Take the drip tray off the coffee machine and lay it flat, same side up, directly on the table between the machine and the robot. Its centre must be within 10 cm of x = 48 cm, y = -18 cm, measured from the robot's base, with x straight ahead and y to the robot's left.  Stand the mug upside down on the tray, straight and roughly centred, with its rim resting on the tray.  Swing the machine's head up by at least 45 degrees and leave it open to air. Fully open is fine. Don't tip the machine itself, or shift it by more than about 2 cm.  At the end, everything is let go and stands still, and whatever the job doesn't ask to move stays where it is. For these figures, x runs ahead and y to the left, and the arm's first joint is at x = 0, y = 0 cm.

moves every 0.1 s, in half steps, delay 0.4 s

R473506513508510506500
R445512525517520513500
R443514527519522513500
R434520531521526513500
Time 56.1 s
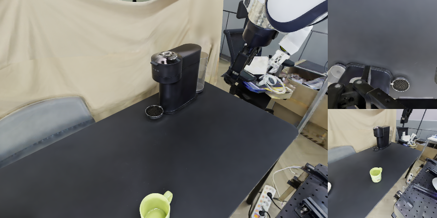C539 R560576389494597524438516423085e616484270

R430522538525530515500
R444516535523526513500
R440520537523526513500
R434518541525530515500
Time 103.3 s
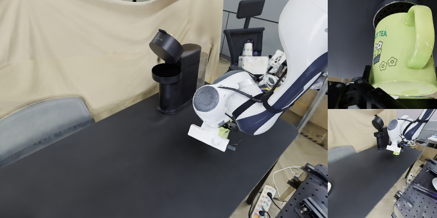C539 R559640399536577553417500556083e590497320

hold
hold
hold
hold
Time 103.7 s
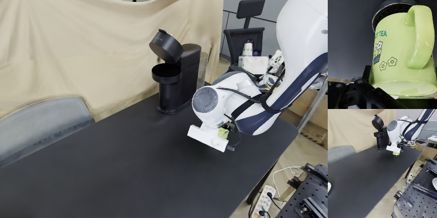C539 R558641399536577553417500556083e590497321

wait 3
R502504496500500498490
R504508492498500496490
R503514490498500494490
R501518490498500494490
R501522490
R502522494
R500520496
R500516500
R500512502
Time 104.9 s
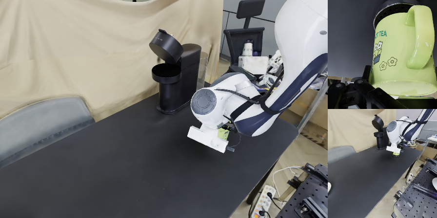C539 R559642398537576554417502556083e589498322

R498510502500502500514
R498510502
R498508502
R498508500
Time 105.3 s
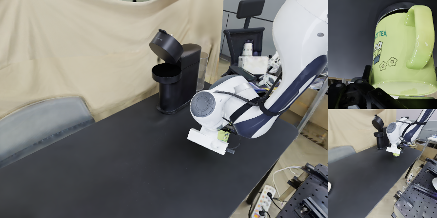C539 R559643398538576553417503556083e589498322

R498510498
R500512496
R500510496
R500506498
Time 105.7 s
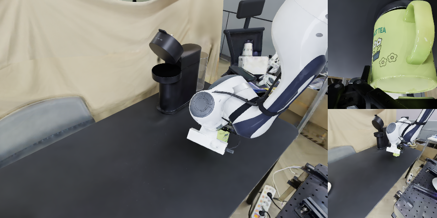C539 R559643398539575553417502556085e589499323

hold
hold
hold
hold
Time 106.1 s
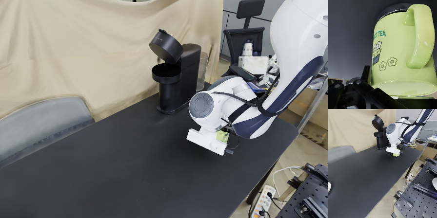C539 R559644398539576553418503557085e589499324

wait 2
R500496494
R499492490
R497488482
R495482476
R492476468
R488468463
R483450451
R479432443
R481408441
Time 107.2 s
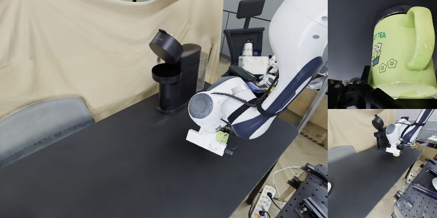C539 R558645398538576553417503556085e588499323

R485388443
R497386450
R506388458
R516420467
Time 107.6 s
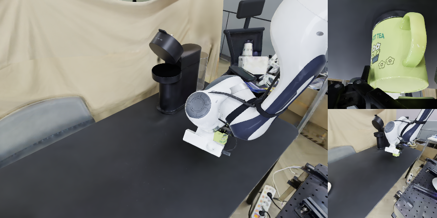C539 R554641394537576553418501557085e588497319

R521450473498498494500
R521476475496500494500
R519490477494500496500
R515494479494500496500
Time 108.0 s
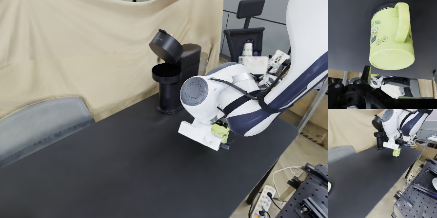C539 R550627390537576553418500557085e590491308

R513494481
R511492485
R507492490
R506494496
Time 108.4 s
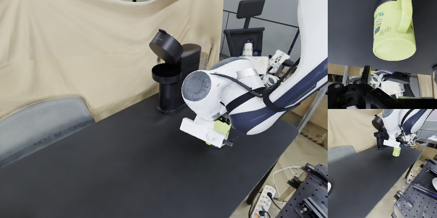C539 R551623389537576554417501556085e591488303

R504496500
hold
hold
R496504500
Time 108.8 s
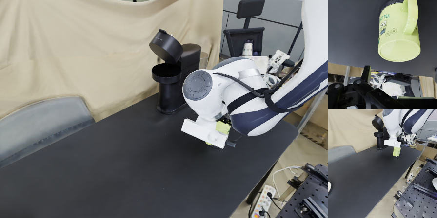C539 R552622386538576552417503556085e591488301

R496504500
R496504500
R496504500
R496504502
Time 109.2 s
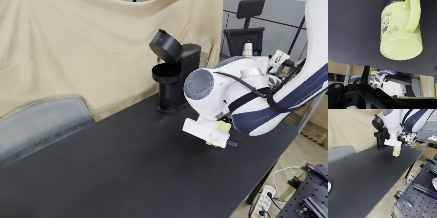C539 R553622386538576552417503556085e592488300

R496504502
R498504502
R498504502
R496504502
R496504502
R496504502
R496502502
R496502502
R496500502
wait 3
